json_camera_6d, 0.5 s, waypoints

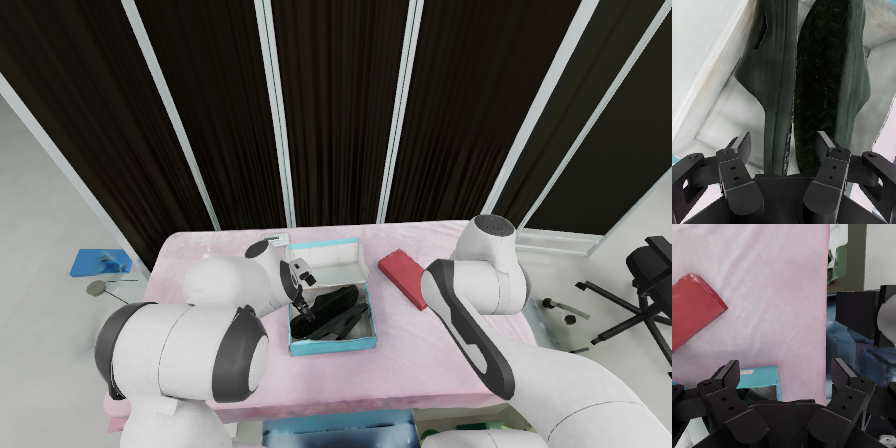R 281 219 836, -2 67 74, 1 74 -67, 85. L -99 280 1058, 32 66 68, 53 46 -71, 61. Camera 1090, 0 -67 -75
{"right": {"position": [0.281, 0.219, 0.836], "rotation": [1.000, 0.010, 0.021, 0.006, 0.745, -0.667], "gripper": 0.085}, "left": {"position": [-0.099, 0.280, 1.058], "rotation": [0.781, -0.590, 0.204, 0.534, 0.464, -0.707], "gripper": 0.061}}

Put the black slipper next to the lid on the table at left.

{"right": {"position": [0.281, 0.219, 0.836], "rotation": [1.000, 0.010, 0.021, 0.006, 0.745, -0.667], "gripper": 0.085}, "left": {"position": [-0.099, 0.295, 1.078], "rotation": [0.792, -0.584, 0.179, 0.512, 0.474, -0.716], "gripper": 0.061}}
